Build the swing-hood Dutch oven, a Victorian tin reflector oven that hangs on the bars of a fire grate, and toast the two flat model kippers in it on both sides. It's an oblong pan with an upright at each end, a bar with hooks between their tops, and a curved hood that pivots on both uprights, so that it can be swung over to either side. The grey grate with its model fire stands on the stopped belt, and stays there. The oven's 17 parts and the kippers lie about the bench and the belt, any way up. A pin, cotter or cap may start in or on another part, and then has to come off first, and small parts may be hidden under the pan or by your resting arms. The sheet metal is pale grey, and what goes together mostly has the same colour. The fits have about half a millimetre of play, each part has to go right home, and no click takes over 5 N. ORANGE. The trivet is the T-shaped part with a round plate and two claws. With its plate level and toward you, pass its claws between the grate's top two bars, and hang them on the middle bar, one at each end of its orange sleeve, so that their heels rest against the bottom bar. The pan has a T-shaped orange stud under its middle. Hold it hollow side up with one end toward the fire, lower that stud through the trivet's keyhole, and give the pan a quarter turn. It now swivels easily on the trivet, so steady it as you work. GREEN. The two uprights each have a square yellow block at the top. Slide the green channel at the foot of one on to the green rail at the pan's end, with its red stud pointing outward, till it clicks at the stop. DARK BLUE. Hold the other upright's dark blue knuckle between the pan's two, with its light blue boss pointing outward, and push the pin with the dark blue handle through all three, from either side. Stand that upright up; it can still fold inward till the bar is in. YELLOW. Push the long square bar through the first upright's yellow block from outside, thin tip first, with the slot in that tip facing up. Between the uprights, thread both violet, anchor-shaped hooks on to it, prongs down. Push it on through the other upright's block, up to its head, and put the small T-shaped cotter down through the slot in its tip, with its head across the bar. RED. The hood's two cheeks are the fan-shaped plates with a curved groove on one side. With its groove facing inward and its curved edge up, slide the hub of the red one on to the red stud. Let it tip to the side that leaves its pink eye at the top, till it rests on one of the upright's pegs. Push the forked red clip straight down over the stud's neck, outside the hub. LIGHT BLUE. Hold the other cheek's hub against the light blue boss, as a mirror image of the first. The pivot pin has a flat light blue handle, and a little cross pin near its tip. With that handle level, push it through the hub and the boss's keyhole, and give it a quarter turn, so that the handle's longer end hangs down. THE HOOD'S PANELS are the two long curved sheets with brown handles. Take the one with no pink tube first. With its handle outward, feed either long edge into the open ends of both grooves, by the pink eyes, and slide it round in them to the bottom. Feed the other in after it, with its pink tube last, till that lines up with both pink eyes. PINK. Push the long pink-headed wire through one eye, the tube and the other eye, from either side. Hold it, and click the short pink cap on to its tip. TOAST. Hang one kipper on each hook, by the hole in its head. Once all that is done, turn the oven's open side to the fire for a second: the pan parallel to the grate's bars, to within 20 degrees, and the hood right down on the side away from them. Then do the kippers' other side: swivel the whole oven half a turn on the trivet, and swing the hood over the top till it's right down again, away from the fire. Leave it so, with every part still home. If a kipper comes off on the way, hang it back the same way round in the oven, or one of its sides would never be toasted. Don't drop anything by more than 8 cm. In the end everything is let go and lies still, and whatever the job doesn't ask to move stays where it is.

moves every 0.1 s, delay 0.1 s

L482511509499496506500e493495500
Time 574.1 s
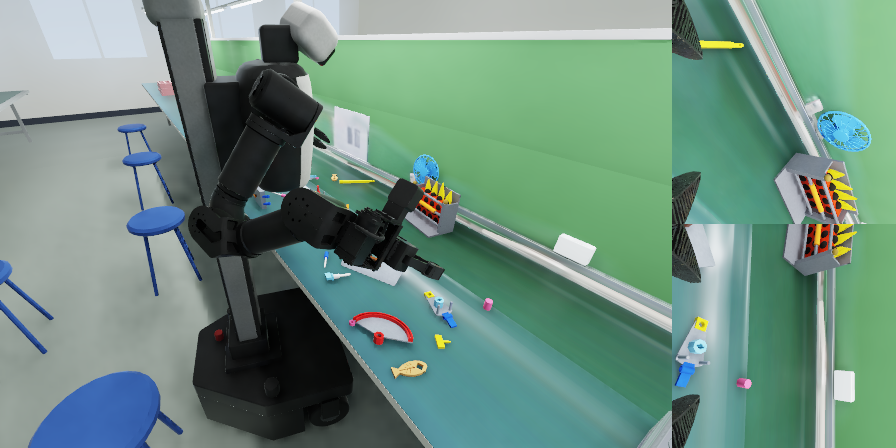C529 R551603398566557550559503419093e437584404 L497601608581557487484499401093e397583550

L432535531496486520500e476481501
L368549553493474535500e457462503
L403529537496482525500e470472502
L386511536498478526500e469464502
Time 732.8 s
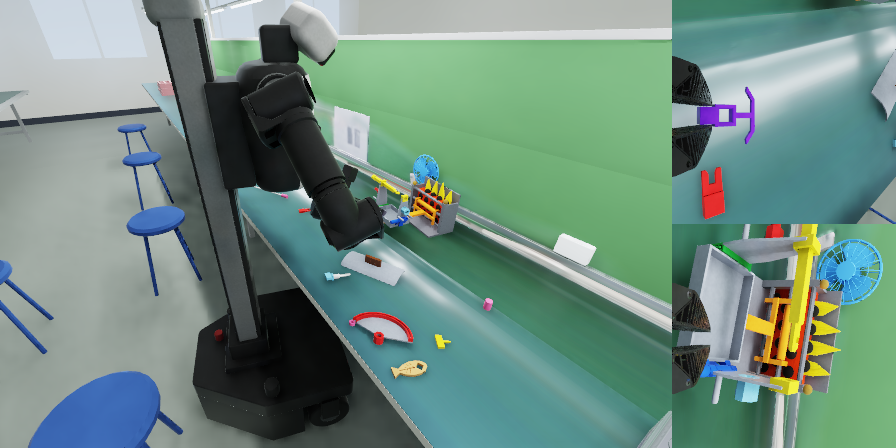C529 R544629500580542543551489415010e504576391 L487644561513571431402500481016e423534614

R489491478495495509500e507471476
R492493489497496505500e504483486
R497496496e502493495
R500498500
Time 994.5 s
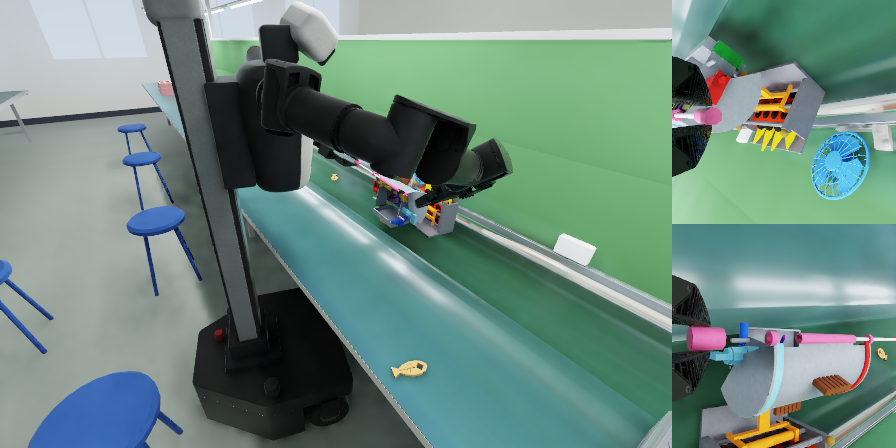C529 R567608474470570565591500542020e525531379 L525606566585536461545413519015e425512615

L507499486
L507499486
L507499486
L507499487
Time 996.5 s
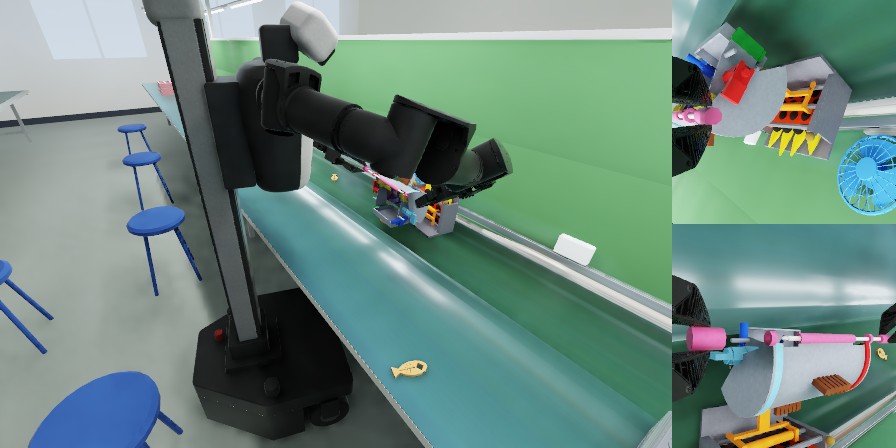C529 R567608474470570565591500542020e525531379 L532606549585536461545413519015e427524616

L502499497
L503499496
L503499496
L503499497
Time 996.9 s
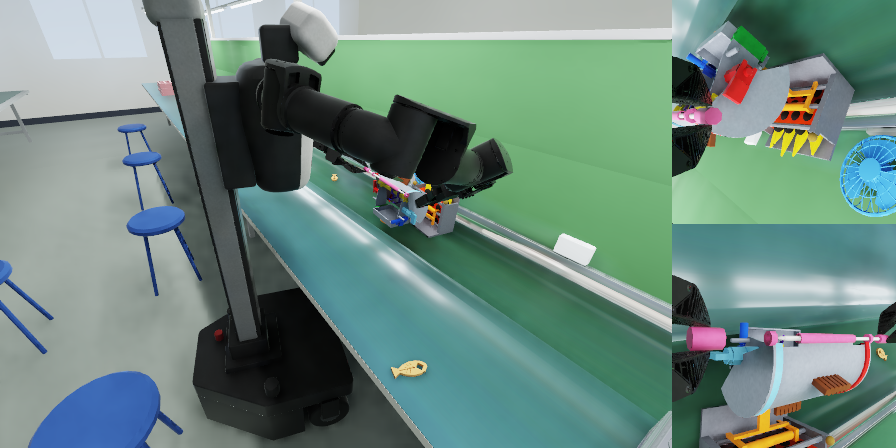C529 R567608474470570565591500542020e525531379 L532606548585536461545413519015e428525616

L502499497
L502499497
L502499497
L502499498
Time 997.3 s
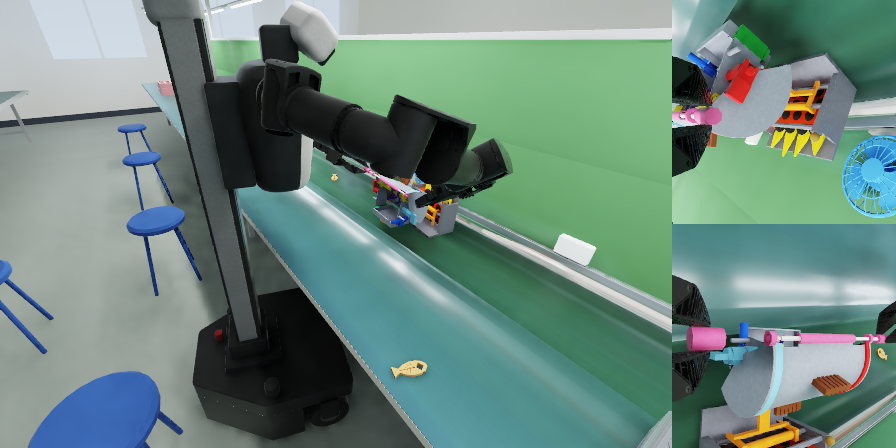C529 R567608474470570565591500542020e525531379 L533606547585536461545413519015e428526616

hold
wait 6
L501500498
L502500496
L502500495
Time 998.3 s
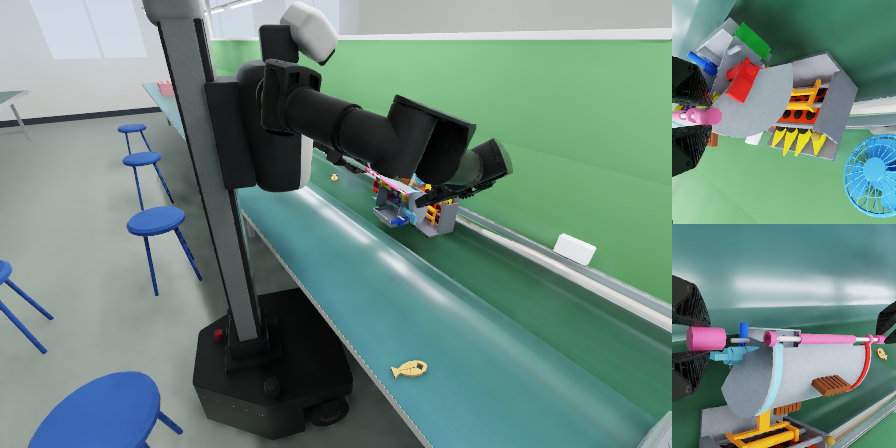C529 R567608474470570565591500542020e525531379 L534606546585536461545413519015e428527616

L501500496
L501500496
L501500496
L501500496500500499500
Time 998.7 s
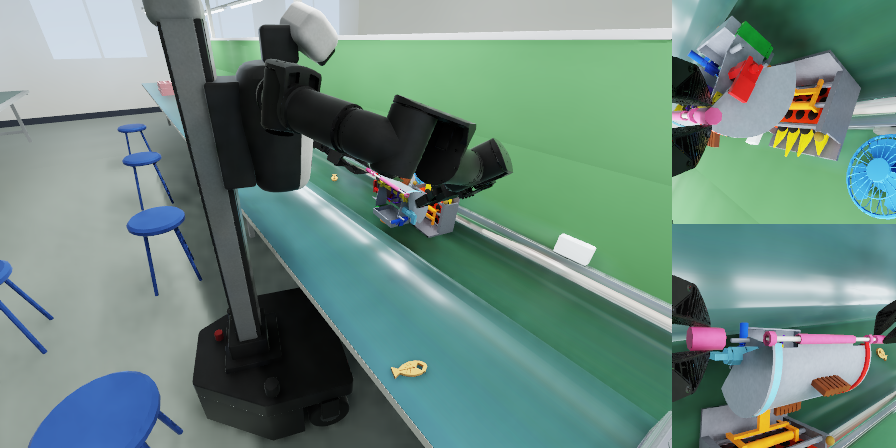C529 R567608474470570565591500542020e525531379 L534606544585535461545413519015e429529616

L502500496
L501501496
L500501497
L500501497
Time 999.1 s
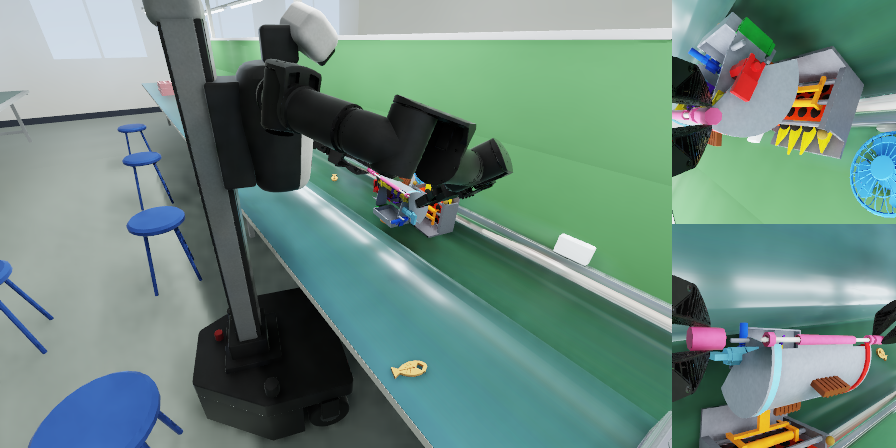C529 R567608474470570565591500542020e525531379 L535605543585534461544412519015e429531616

L500501497
L500501496
L501501496
L501501496
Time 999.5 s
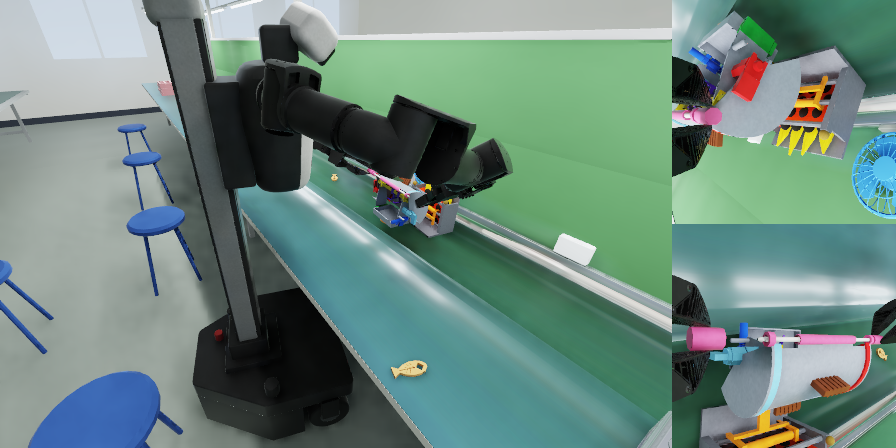C529 R567608474470570565591500542020e525531379 L536606542585535461544412519015e430532616

L500501498
hold
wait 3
R497500507e502501502
R491501521e505501505
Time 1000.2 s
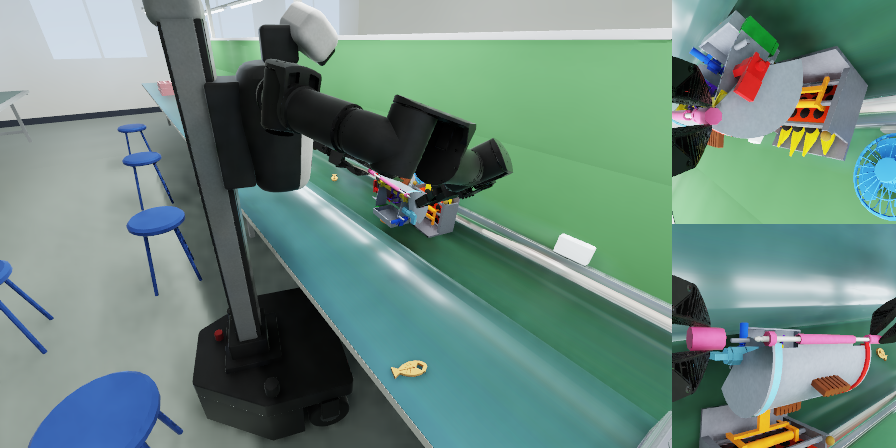C529 R567608474471570565591500541020e525531379 L536606541585535461544412519015e430533616

R487501525e506501507
R490500514e504501504
R498499503
hold
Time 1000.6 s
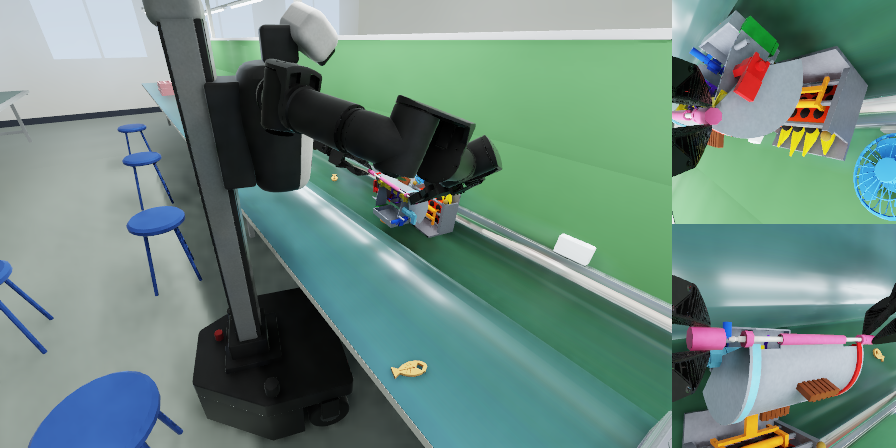C529 R563609480470570565591500542020e526532381 L536606541585535461544412519015e430533616

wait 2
R500498500501500501490
R500498500
R500499502
R498500504
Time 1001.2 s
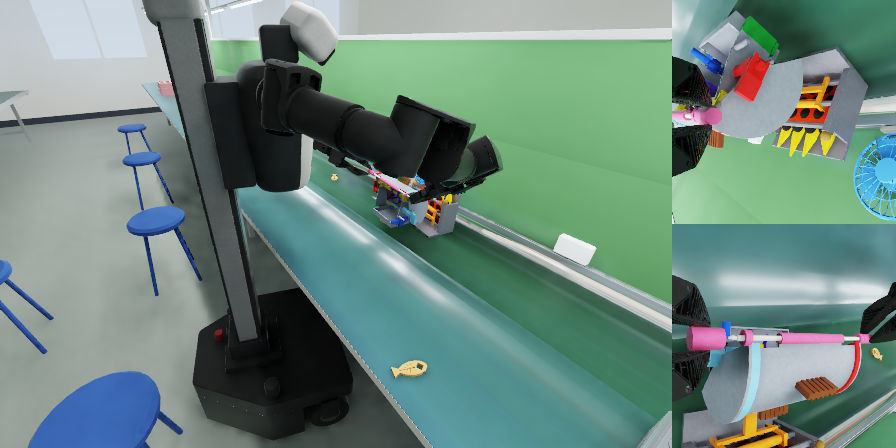C529 R563608481470569565591500542020e526532381 L536606541585535461544412519015e430533616

R497500504
R497499504
R497499505
R498499505
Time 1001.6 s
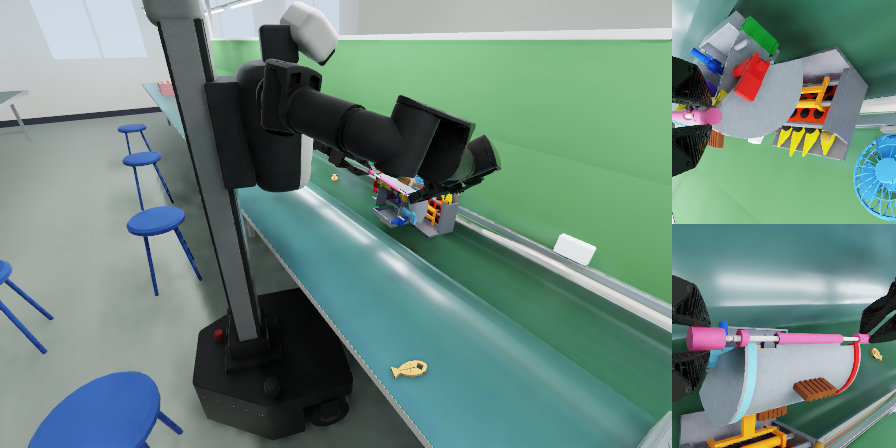C529 R563608482470570565591500542020e527532381 L536606541585535461544412519015e430533616

R498499504
R498499504
R497499505
R498499504
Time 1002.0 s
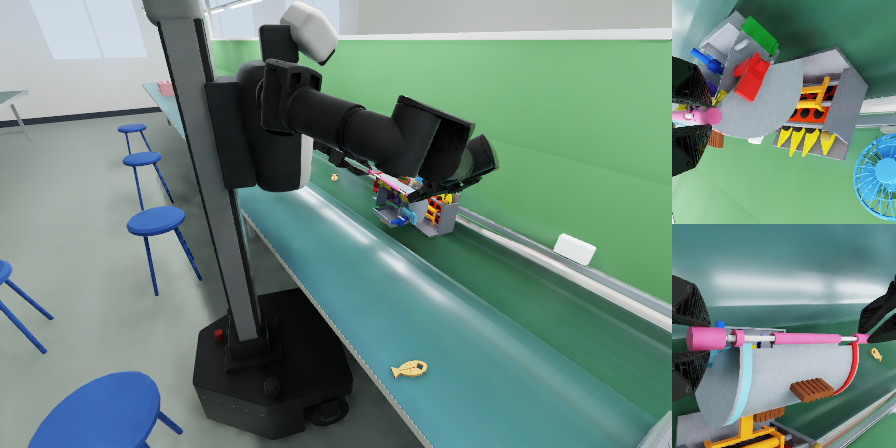C529 R562609483470570565591500541020e527532382 L536606541585535461544412519015e430533616

R498498504
R498498504
R498498505
R498498504
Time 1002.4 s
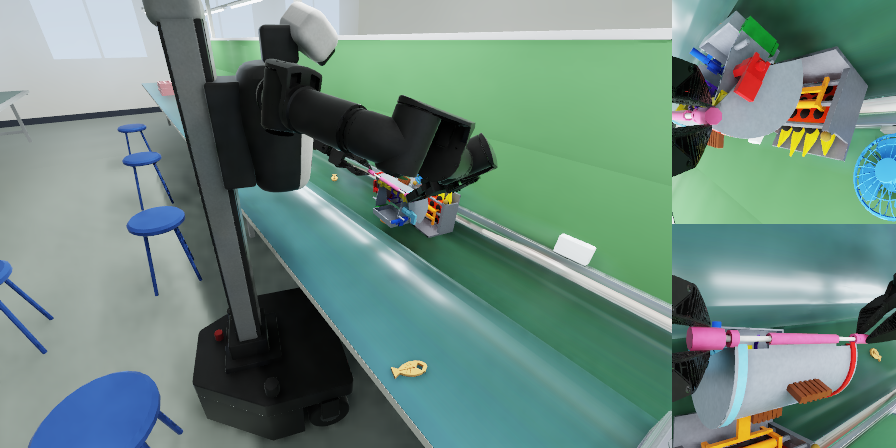C529 R562609484470570565591500541020e527532382 L536606541585535461544412519015e430533616

R498498504
R497498505
R497498506
R497498506
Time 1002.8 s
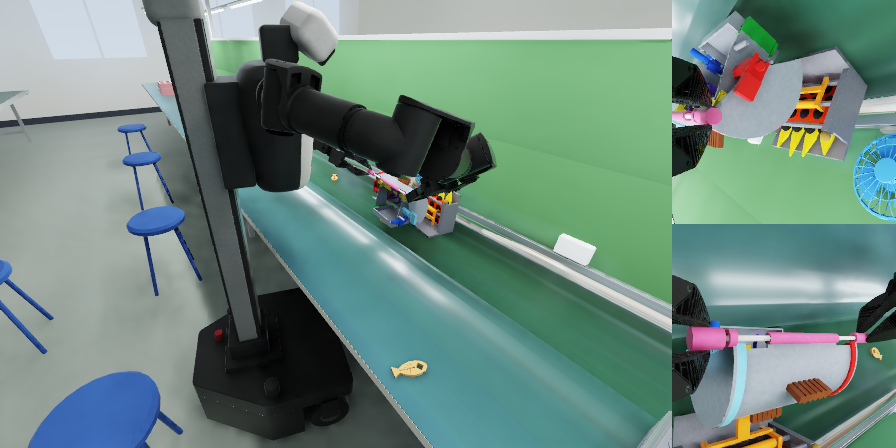C529 R561609485470570565591500541020e527532382 L536606541585535461544412519015e430533616

R498498503
R499498502
R499498502
R499498502
R499498502
R499498502
R499499502
R499499501
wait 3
R500500499
R501500498
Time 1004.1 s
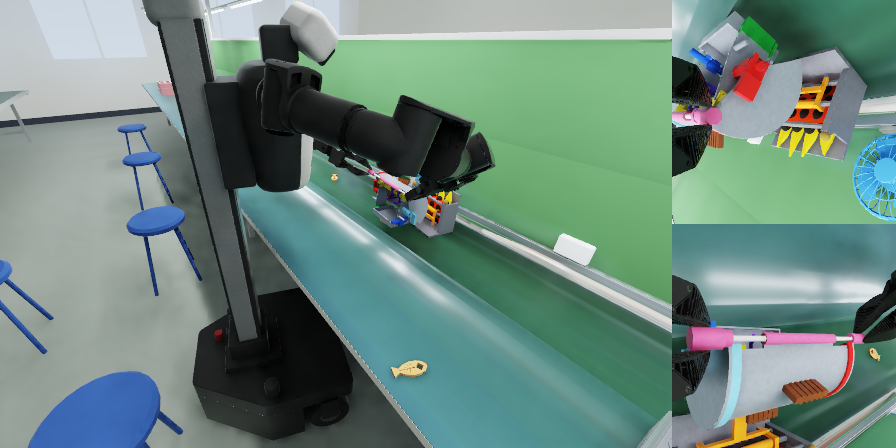C529 R561608486470569565591500541020e528532383 L536606541585535461544412518015e430533616

R501501497
R501502497
R501502497
R501502497
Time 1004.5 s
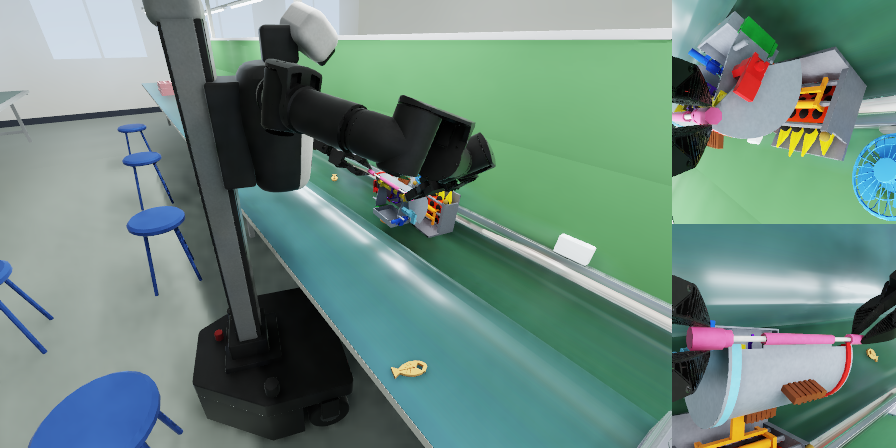C529 R561608486470569566591500542020e528532383 L536606541585535461544412519015e430533616

R501502497
R501502497
R501501498
R501501498
R501501498
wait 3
R500501499500500500514 L500500500500500500514
R500501500500500500508 L500500500500500500508
R500501500500500500505 L500501501501500500505
hold
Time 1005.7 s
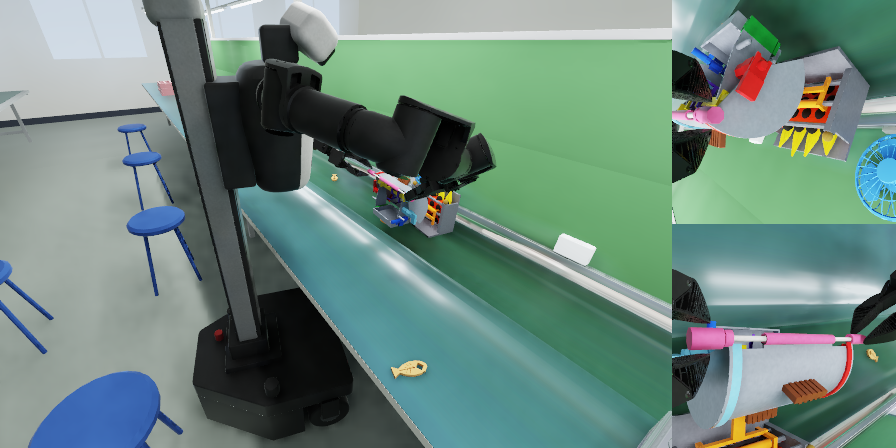C529 R561608486470569566591500542027e528532382 L536606541585534461544412519023e430533616

hold
hold
R501496497
R503493495
R504491495
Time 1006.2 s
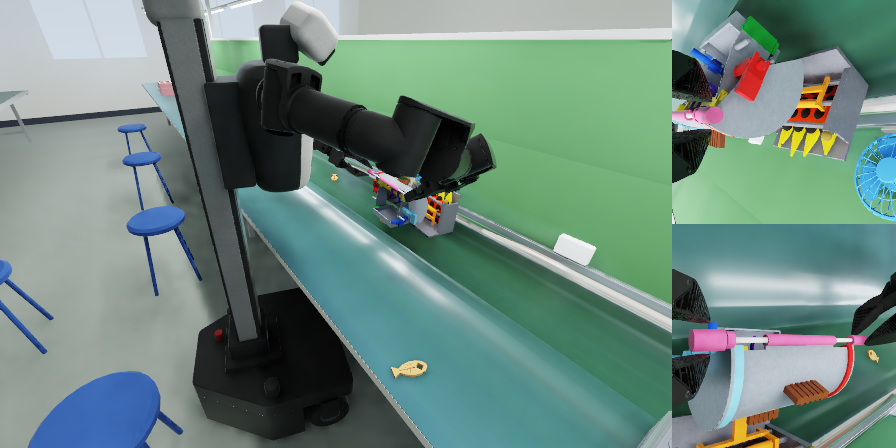C529 R561608485469569566591501542027e527532382 L536606541585535461544412518023e430533616

R504490496
R503491496
R503492497
R501493498
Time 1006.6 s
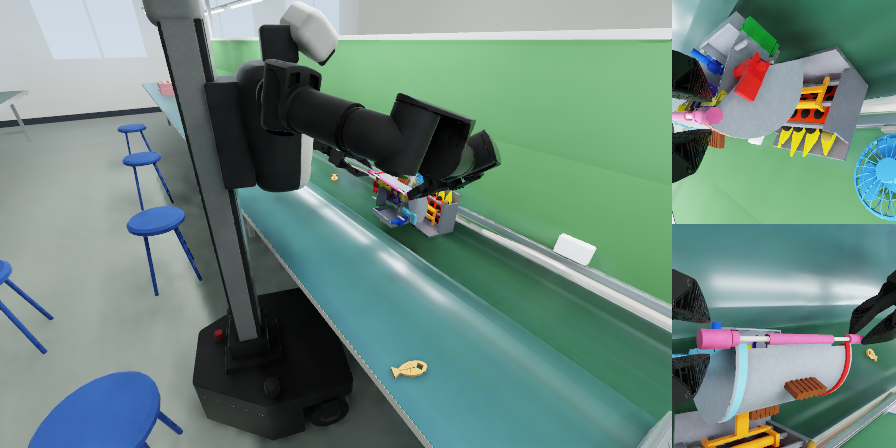C529 R562605483469569566591500542027e526531381 L536606541585535461544412518023e430533616

R501493499
R501493499
R501493500
R501493500
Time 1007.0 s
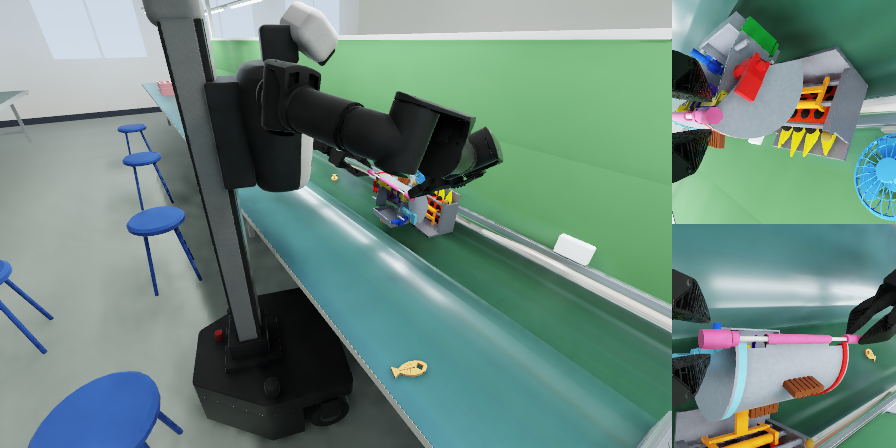C529 R563603482470569566591500542027e526530380 L536606541585535461544412518023e430533616

R500494500
R501494499
R500494499
R501494500
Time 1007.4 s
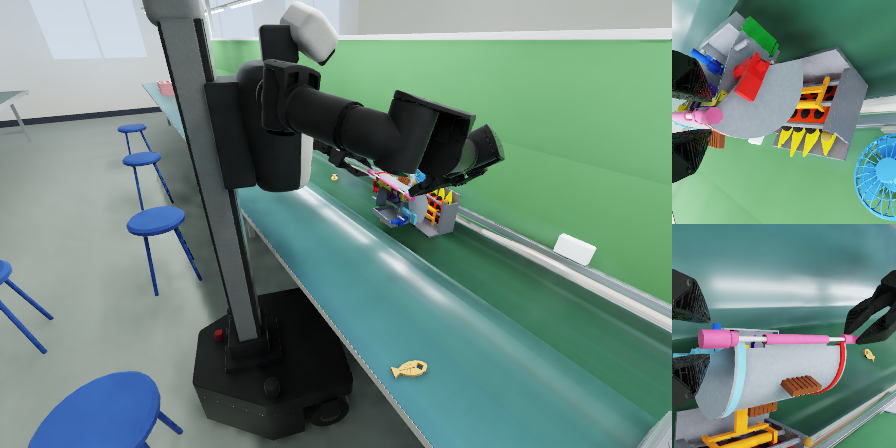C529 R563602481470569566591500542027e526530380 L536606541585535461544412518023e430533616

R500494500
R501494500
R501494499
R501494499
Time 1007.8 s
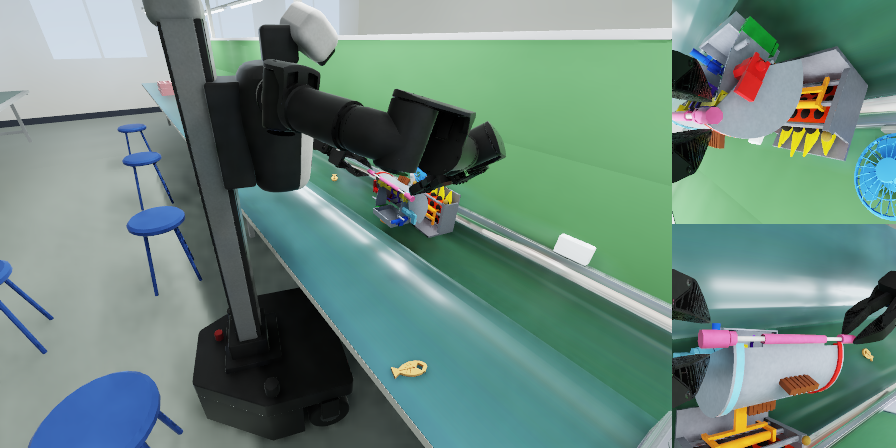C529 R563600481469569566591500542027e525529380 L536606541585535461544412518023e430533616

R501494499
R500494500
R500496500
R500497501
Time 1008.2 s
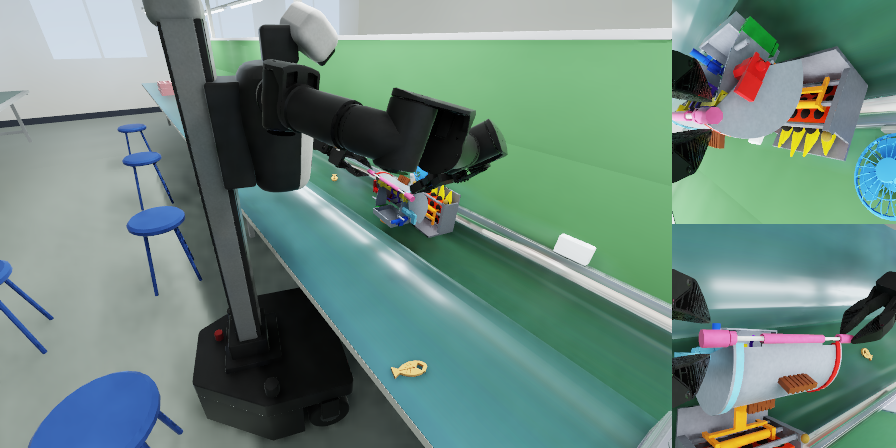C529 R564599480470569566591500542027e525529379 L536606541585535461544412518023e430533616

R500498501
R500498501
R500498501
R499498501
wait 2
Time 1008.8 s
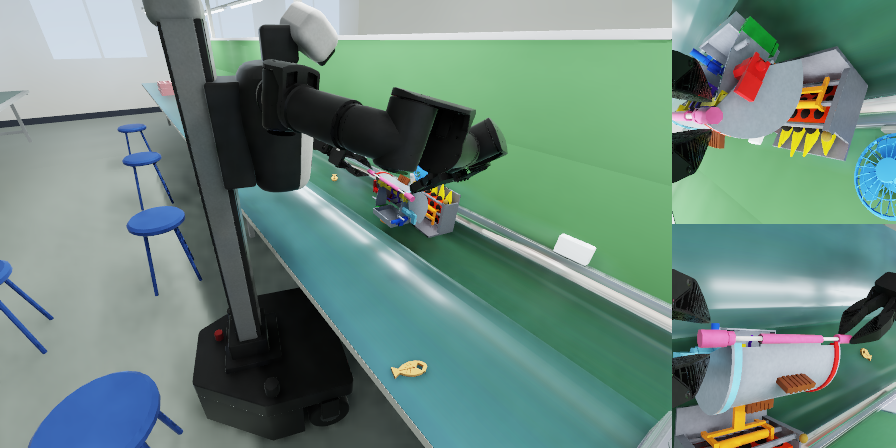C529 R563598481470569566591500542027e525528379 L536606541585535461544412518023e430532616

hold
L492497504e497490501
L478491510e490471501
L474490512e489465500
L485496508e494480500
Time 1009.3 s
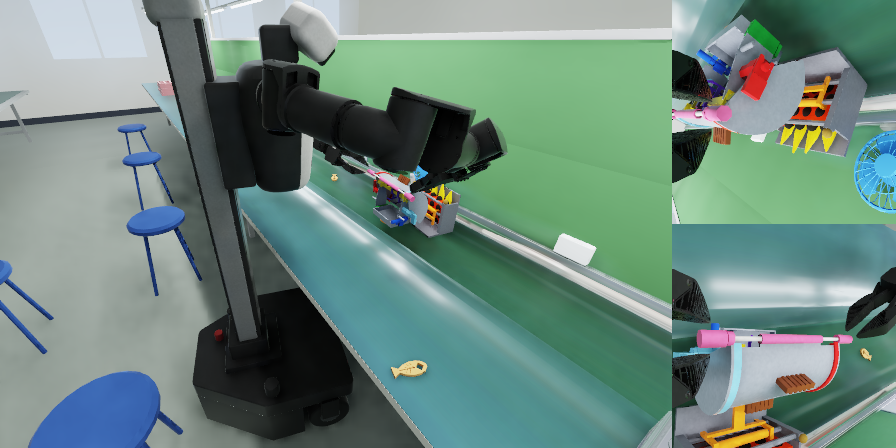C529 R563598481470569566591500542027e525528379 L531603543585534461544412518023e428527616

L496500503
hold
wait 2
R504501497499503500500e499499499
R515505490498509501500e496497495
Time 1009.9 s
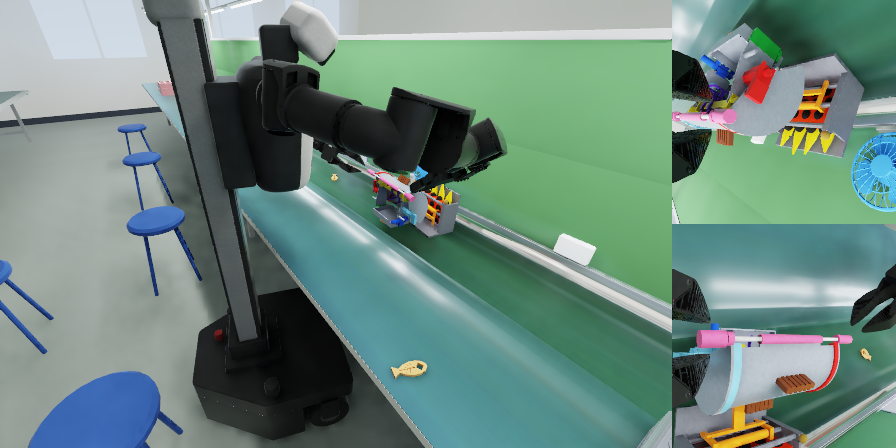C529 R564598480470569566591500541027e525528379 L528603544585535461544412518023e427523616

R528510478497517501500e491495490
R540517461494526502500e485494485
R547522443492534503500e480493481
R548527426491538503500e476493479
